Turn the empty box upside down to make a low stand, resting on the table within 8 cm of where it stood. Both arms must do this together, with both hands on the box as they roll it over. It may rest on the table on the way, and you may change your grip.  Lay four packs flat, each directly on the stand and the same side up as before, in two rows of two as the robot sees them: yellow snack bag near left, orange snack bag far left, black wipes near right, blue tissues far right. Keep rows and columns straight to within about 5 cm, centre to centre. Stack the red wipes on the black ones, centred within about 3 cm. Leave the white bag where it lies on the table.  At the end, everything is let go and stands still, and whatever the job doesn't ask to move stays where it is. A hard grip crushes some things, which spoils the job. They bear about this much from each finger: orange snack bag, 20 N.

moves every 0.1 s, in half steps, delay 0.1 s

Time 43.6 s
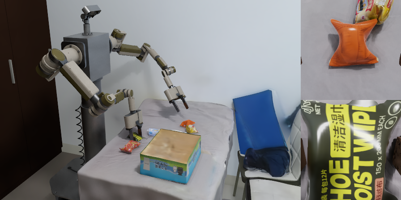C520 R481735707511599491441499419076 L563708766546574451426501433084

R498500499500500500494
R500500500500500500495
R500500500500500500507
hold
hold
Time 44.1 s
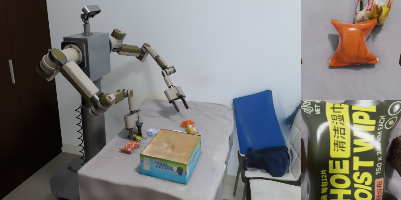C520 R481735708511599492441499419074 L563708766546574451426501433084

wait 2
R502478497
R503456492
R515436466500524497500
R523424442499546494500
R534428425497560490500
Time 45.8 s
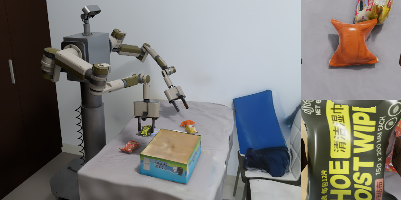C520 R501697653498599483405504532074 L563708766546574451426501433084

R558484381505508504500
R552494384503500502500
R549502392502494501500
R533524423
R521542448502498501500
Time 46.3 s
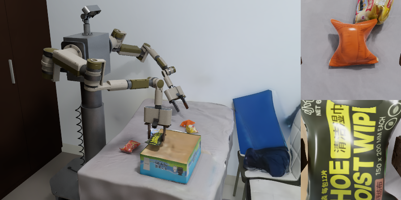C520 R515696624495599486406500534074 L563708766546574451426501433084

R509540474
R500530493
R500516500500500500514
R499506502500500500509
hold
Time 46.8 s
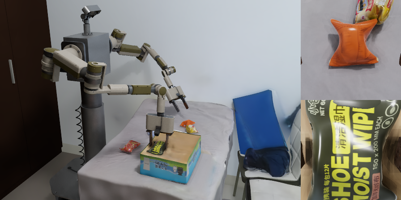C520 R517703618495599487406500534081 L563708766546574451426501433084

hold
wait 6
R500474503 L506518489
R501450506 L511534478
R490438523 L518560463500496500500
R474440541499500502500 L525580451
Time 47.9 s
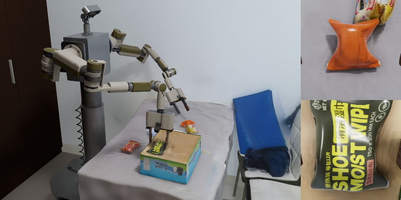C520 R517697621495599487406499533083 L565713763546574451426501432084

R445468569494500508500 L522578451500500500495
R423496592490502513500 L521570463500500500495
R413522605490502513500 L514550475500500500495
R412534604492502511500 L506530485499500502495
R409540604491504508500 L503512492499500502495
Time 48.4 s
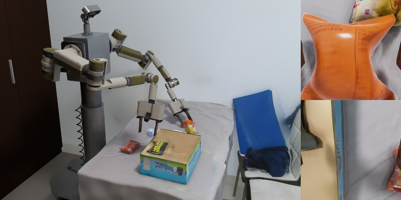C520 R499694640486597480407494537083 L571729755547574452427501431079

R409540604490506507500 L501504498500500500495
R414540601489510502500 L500500500500500500495
R416538597490516497500 L500500500500500500495
R436528575492514494500 L500500500500500500495
R456518552494512495500 L500502500500500500495
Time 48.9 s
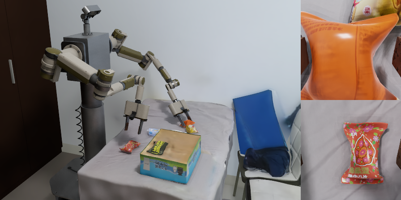C520 R477703665482594472412497547083 L571730754547574451427501431071

R478510526497506498500 L500500500500500500495
R494504508 L500500500500500500495
L500500500500500500495
L500500500500500500495
L500500500500500500495
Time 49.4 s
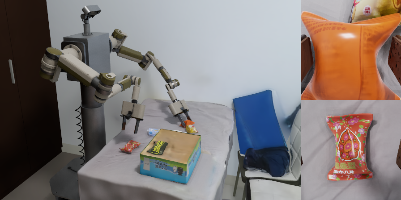C520 R474705670483594471414500551083 L571731754547574451427501431064

L500500500500500500495
L500500500500500500495
hold
hold
hold
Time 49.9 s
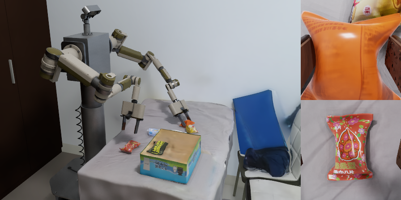C520 R474705670483594471414500551083 L571731754547574451427501431059

L498476496
L498452493497500500500
L493424470482494507500
L487408450471488516500
L487418415470484527500
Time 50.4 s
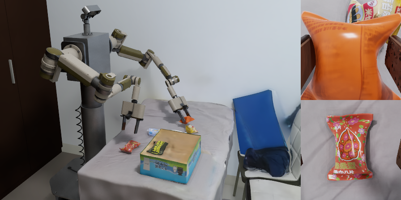C520 R474705670483594471414500551083 L569719749545572447430492430059

L488434390470480533500
L487452368481488526500
L488468363493496520500
L486468359500504510500
L486468359503508502500
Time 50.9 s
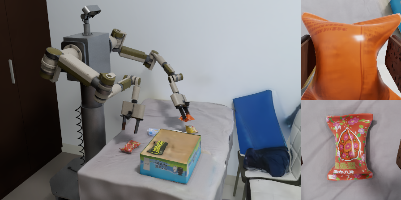C520 R474705670483594471414500551083 L567706719536571439443465426059

L488464360508512496500
L486462362512514491500
L485458361511514486500
L482460361513516482500
L480464360516516479500
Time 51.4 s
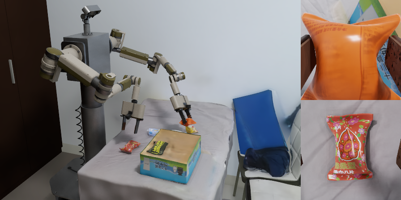C520 R474705670483594471414500551083 L564697685534574443433476429059

L479468359514514478500
L477484365513510480500
L476498372513508480500
L477522405508506486500
L479540434503502492500
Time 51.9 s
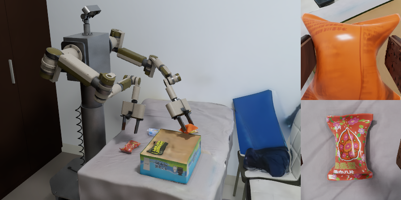C520 R474705670483594471414500551083 L561693652543574449425499434058

L492542471
L492532487
L497518498502500501518
L500506503502498501518
L498500499500500500506
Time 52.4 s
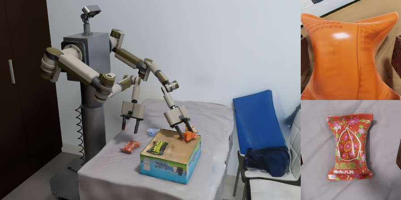C520 R474705670483594471414500551083 L560701646545574450425501434073

hold
hold
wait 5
R499520502 L496486505
R500542503 L493474510
R499576502500498500500 L488456526
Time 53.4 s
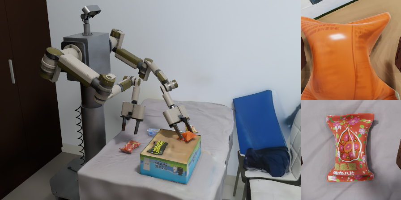C520 R474707670483594470414501551083 L558699646545574450424501435076

R497600500 L484444541502498501500
R491596496 L496456572504486508507
R487584490 L502470597505476514507
R490558490 L515496616508466516500
R492536491 L523514625510456517500
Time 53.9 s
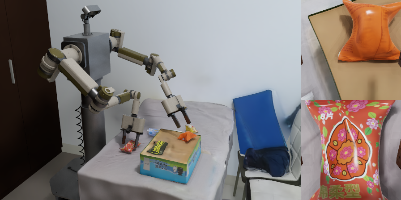C520 R473729669483594470413500550083 L556690664545579458434498425083

R497516498499498502495 L528526626511450516500
R498504499499500502495 L527530623510450513500
R499502502500500500494 L526532622510448510500
R500502500500500500494 L527534623510444507500
R500500500500500500494 L527534623508438503500
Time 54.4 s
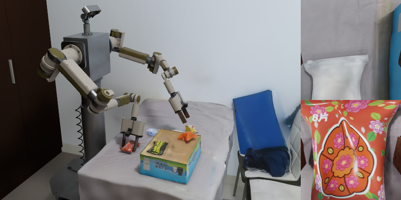C520 R473732668483594470413500550076 L562697697547587489477500403083

R500498500500500500494 L524532624506436499500
R500500500500500500494 L521528611502436494500
R500502500500500500494 L518526602502436491500
R500500500500500500494 L511520571502454491500
R500500500500500500494 L509512544499470492500
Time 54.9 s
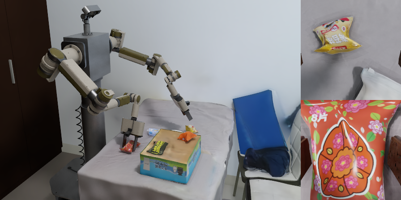C520 R472732668483594470413500550066 L568704726548586519534502406083

R500500500500500500494 L503506520498486496500
R500500500500500500494 L501502506
R500500500500500500495
R500500500500500500507
R502480497
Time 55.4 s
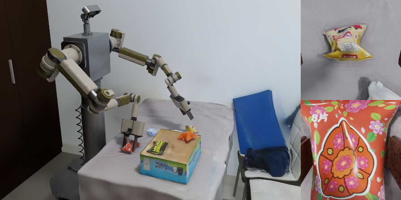C520 R472732668483594470413500550063 L569705730548585523544500410083

R504458495
R521430476499502504500
R535412457497502510500
R553404440498502513500
R559406432498504516500
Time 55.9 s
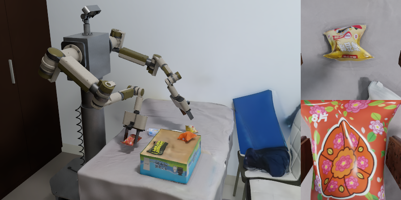C520 R476717663477592470414495550063 L569705730548585523544500410083

R567410425502498517500
R568414423506488515500
R573426417506482509500
R579436415505480504500
R582452411499486494500
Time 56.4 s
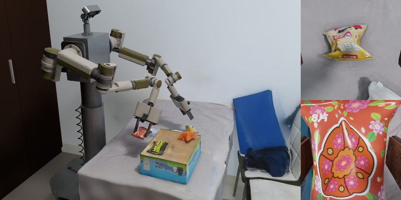C520 R493697643468590470410481540063 L569705730548585523544500410083

R586464409495492486500
R581480413497494478500
R574490418500496473500
R550512440503498480500
R531532459501500488500
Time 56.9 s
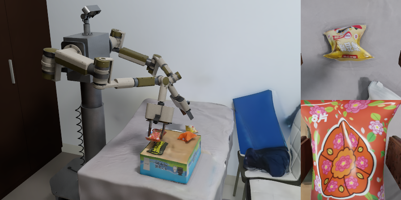C520 R514691620485593467406497534063 L569705730548585523544500410083

R513534480
R502530494
R500516500500500500519
R500504500500500500519
R500500500500500500507
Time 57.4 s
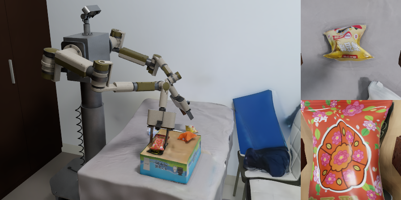C520 R517697616488594468406500534079 L569705730548585523544500410083

hold
hold
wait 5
R502478504 L504520505500496500500
R504458511 L506540509500490500500
R506440529498500493500 L511570516502484501500
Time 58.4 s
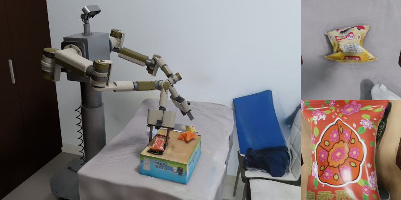C520 R517695617488594468406499534082 L569708732547585525546501411083

R504432548496502489500 L517594518500482500500
R495458576495506486500 L517592518500488500495
R487486600495510484500 L516578515502496501495
R476514615496512482500 L512552511
R472530620499512482500 L507534508
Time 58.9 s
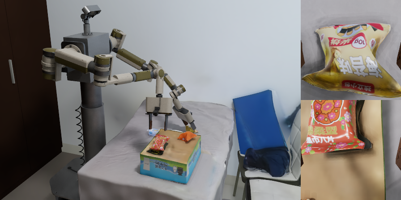C520 R516684635497593464409513540082 L574729736544585530555501416080

R470538623504514481500 L503516502500500500495
R470542623507516480500 L500502500500500500495
R470542623510520480500 L498500499500500500494
R470542623514522478500 L500500500500500500494
R470542623518524476500 L500500500500500500494
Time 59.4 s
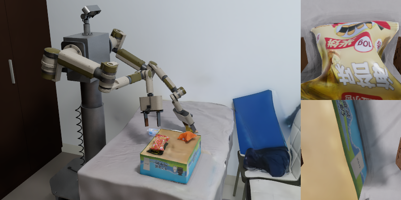C520 R509694666510594468422527557082 L575732737544585530555501416073

R469542624520528477500 L500500500500500500494
R467540623526534479500 L500500500500500500494
R469540624530538477500 L500500500500500500494
R470538620534546478500 L500500500500500500494
R468538621537552481500 L500500500500500500494
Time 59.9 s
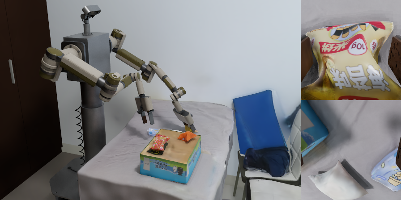C520 R502704698524596484453526585082 L575732737544585530555501416063

R473534602535552484500 L500500500500500500494
R475528589535550487500 L500500500500500500494
R481520561526538492500 L500500500500500500494
R485514539516524495500 L500500500500500500494
R494506518508510496500 L500500500500500500494
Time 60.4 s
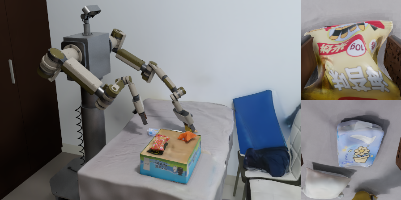C520 R497711720534594499496502600082 L575732737544585530555501416056

R496504505 L500500500500500500495
L500500500500500500507
hold
hold
L498478496
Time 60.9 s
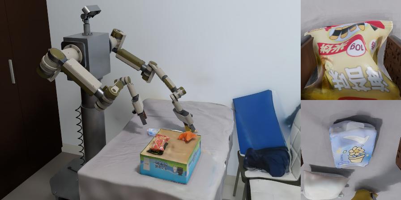C520 R496711722534594501499500600082 L575732737544585530555501416056

L498458493
L484436465496510502500
L470420440491518506500
L457424417488532506500
L450432407487540508500
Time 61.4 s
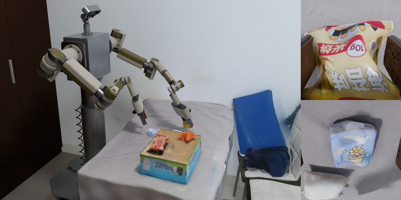C520 R496711722534594501499500600082 L569717727545587521545498411056

L445440401488544506500
L447440397488548503500
L444442398489552502500
L446442399491554498500
L444450395499560492500
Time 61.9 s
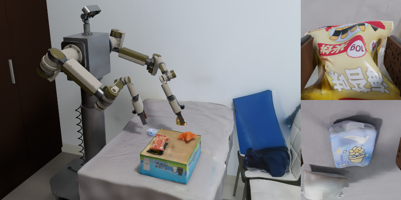C520 R496711722534594501499500600082 L555702700544590492503490401056

L444454392504566488500
L440464390510570487500
L441472393512570484500
L438488393505564486500
L437500397500558490500
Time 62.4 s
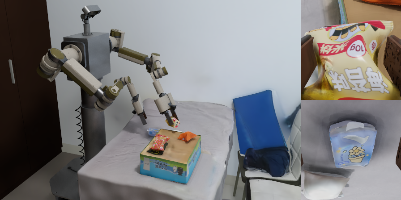C520 R496711722534594501499500600082 L540692672542586470442500418056

L454524428498536496500
L471542453499516502500
L486540479502506501500
L492530491
L497516498500500500523
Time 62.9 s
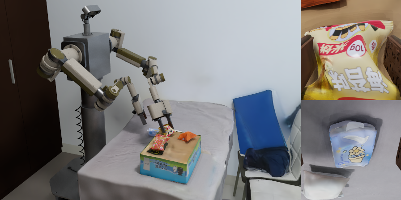C520 R496711722534594501499500600082 L532699658536585461425501434056

L498506499500500500523
L500502500500500500508
hold
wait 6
R516512502 L495480506
R535524504499502502500 L490462510
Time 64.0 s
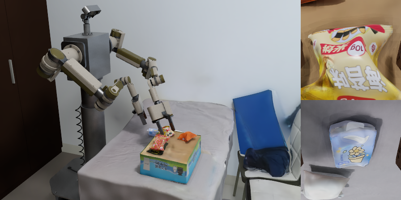C520 R497712722535594501499499600082 L531700658536585460424501434079

R559546505 L495444524499500502500
R577560508 L498432536499500504500
R559570502 L522438564502496507500
R534574501 L541448586508494509500
R514558501 L564464604513492510505
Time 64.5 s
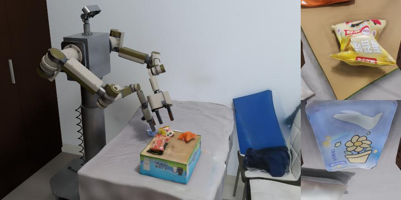C520 R512726723534594500500500600082 L532686668532587462425499434079

R506536502 L573476605513492510505
R504516501500500503495 L578484609513492510500
R500504500499502502495 L578484609512494511500
R500500500500500500494 L573486603509496512500
R499500502500500500494 L568486596506496512500
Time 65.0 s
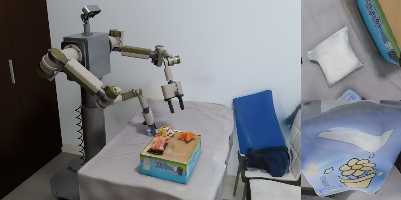C520 R513733724533594500500500600077 L549680696525593474429499430084

R500500500500500500494 L550490573502496511500
R502500501500500500494 L535492549500498510500
R500500500500500500494 L518496523
R500500500500500500494 L505498506
R500500500500500500494
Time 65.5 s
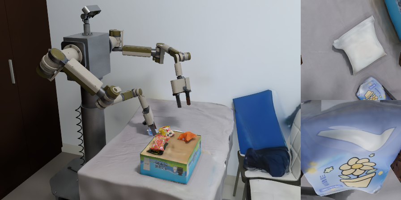C520 R513733724533594500500500600069 L559678709518595476430495429084

R500500500500500500495
R502476494501498498495
R503454490503498500507
R507430460506486495500
R508414436508474489500
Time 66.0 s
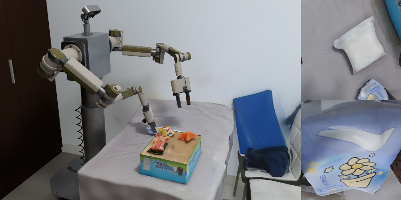C520 R512726723534594503497498600068 L559678709518595476430495429084

R505416411511470486500
R497418405512468484500
R490422394511474486500
R484422392514478488500
R488428383517492490500
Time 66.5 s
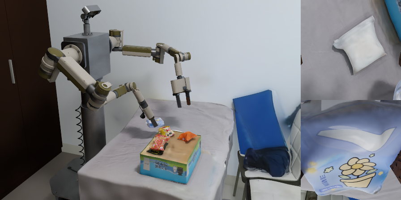C520 R511705702541588525469488594068 L559678709518595476430495429084

R494432372518504493500
R500434370516514495500
R509434369518524496500
R523440370514530498500
R534448368510534500500
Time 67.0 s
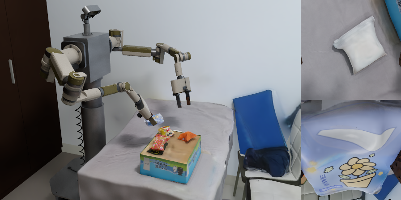C520 R511687670548580535476474594068 L559678709518595476430495429084

R554462375502536504500
R570474377496536509500
R581480386490534513500
R583486390487534518500
R582502394486530519500
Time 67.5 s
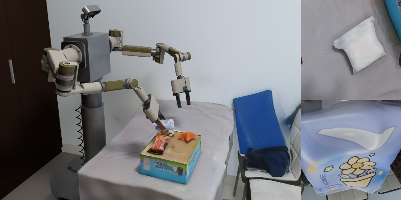C520 R526680638550585516510476597068 L559678709518595476430495429084

R578516393484528521500
R562548401483522520500
R550572410483514520500
R530584437486508515500
R518582463488504509500
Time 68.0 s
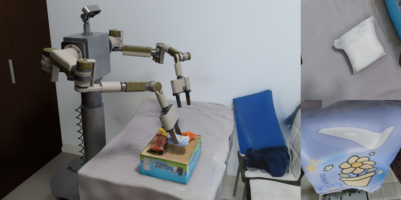C520 R543691610535593493533495594068 L559678709518595476430495429084

R505564484494500505500
R501542496
R500518500500500500516
R500504500500500500516
R500500500500500500506
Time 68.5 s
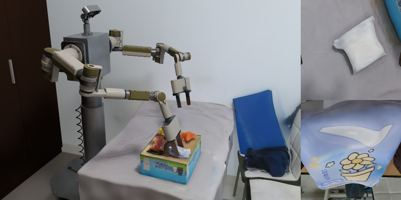C520 R544703607532594489534500594080 L559678709518595476430495429084

hold
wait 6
R496478502
R489454504
R475418514500498503500
R463394519501498506500
